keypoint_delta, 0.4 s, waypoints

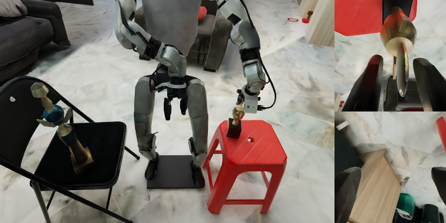R 29 515 538, -2 88 -47, 68 36 64, 75. L 324 589 679, 4 94 35, -99 -1 15, 33. Camera 798, -1 68 73, 100 1 0

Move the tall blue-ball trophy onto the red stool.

R500500500497498497503502503 L500454491465500505541499493
